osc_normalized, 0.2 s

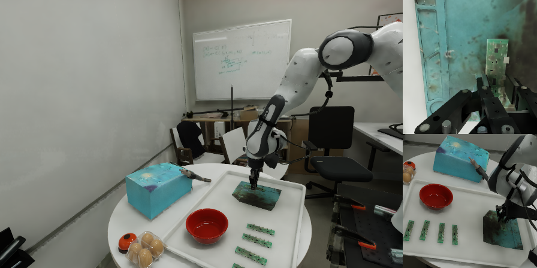R 543 -131 57, 2 0 -100, -4 100 0, 25. Camera 302 740 590, 50 -82 -27, -86 -51 -5

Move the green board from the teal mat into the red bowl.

[0.047, 0.148, 0.082, 0.003, 0.000, 0.001, 1.00]
